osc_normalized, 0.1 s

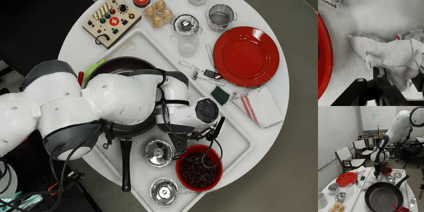R 610 -216 53, 2 15 -99, 25 96 15, 33. Camera 305 -415 1409, 19 23 -96, 77 -64 0

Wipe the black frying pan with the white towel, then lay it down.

[0.000, 0.000, 0.000, 0.000, 0.002, 0.004, 1.00]
